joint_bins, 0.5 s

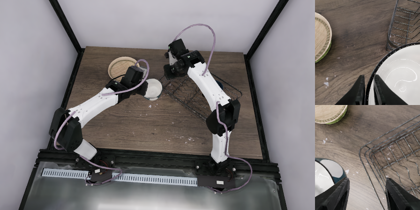R joints 30 113 118 -67 -5 10, 405 -54 226, 36 30 -88, 40 -91 -15, 42. L joints -34 89 69 -27 -7 -13, 370 80 177, 64 -27 -72, -34 -94 6, 10. Camera -162 -30 990, 46 3 -89, 6 -100 -1

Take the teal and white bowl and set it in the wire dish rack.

135 136 139 124 126 127 123 128 129 128 127 128 129 0
